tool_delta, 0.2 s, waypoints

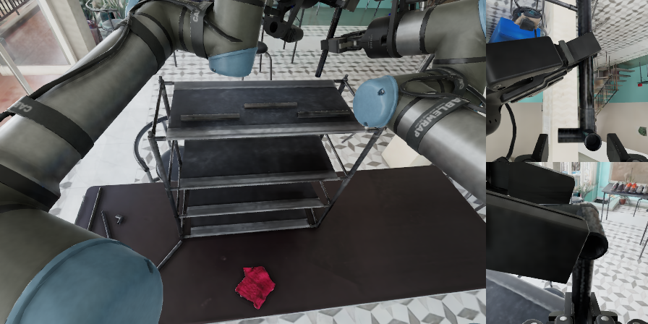R 222 238 603, -52 43 74, 82 0 58, 15. L 215 143 586, 76 31 57, -60 0 80, 56. Camera 945, 4 75 66, 100 -6 0

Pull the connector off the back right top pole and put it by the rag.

R500500500500500500486 L502501515500500500499
